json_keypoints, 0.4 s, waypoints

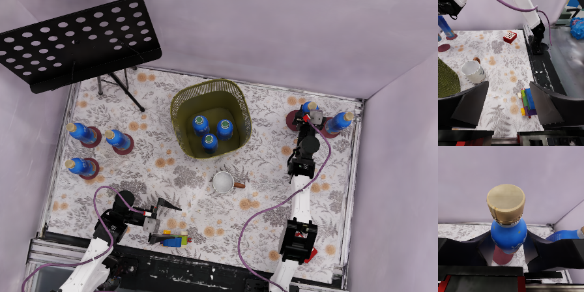R 676 -329 166, 99 -4 -11, -3 -99 10, 52. L 206 74 216, -6 -98 -17, -100 6 1, 87. Camera 300 -60 1547, 14 2 -99, 16 -99 0
{"right": {"points": [556.7, -324.1, 179.7, 676.9, -292.9, 162.4, 674.8, -364.8, 169.6]}, "left": {"points": [212.7, 191.7, 236.4, 152.6, 76.7, 216.2, 259.1, 70.7, 215.1]}}

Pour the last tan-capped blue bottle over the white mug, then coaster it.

{"right": {"points": [550.5, -316.8, 163.9, 668.5, -303.6, 140.4, 667.7, -336.1, 140.3]}, "left": {"points": [213.3, 190.9, 237.8, 152.4, 76.2, 217.5, 259.4, 69.5, 217.9]}}
